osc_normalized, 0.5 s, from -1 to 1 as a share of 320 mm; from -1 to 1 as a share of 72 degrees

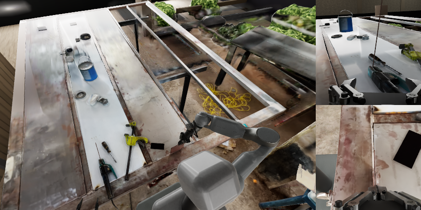R 374 -204 93, 0 49 -87, 100 0 0, 2. L 293 447 143, 89 -38 -24, -40 -92 0, 89. Camera -13 156 1178, 58 -28 -77, -44 -90 0

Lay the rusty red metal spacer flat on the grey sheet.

[0.001, 0.000, 0.042, 0.000, 0.000, 0.000, 1.00, 0.000, 0.000, 0.000, 0.000, 0.000, 0.000, -1.00]
